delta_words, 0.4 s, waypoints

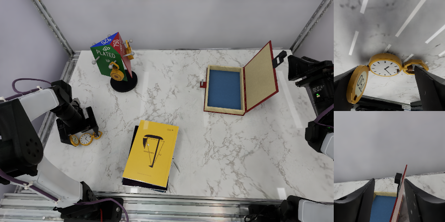R 372 421 402, -8 -26 96, 94 29 16, 47. L -360 690 268, -3 100 -2, 90 4 44, 87. Camera 704, -4 87 48, 100 5 0

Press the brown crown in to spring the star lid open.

R right 0 tipaway 0 close 1 L left 1 up 3 away 3 cw 1 tipleft 1 open 1
